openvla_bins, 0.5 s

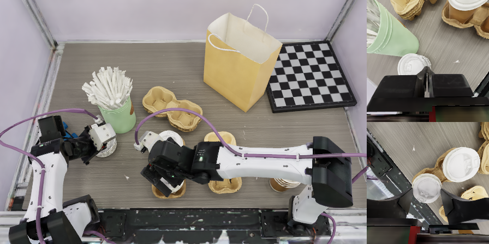R -45 151 870, -47 11 87, 56 -72 40, 77. L -249 75 943, 58 -14 80, 50 84 -21, 3. Camera 951, -1 -49 -87

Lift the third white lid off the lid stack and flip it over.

128 127 128 128 128 128 221 128 128 128 127 128 128 4
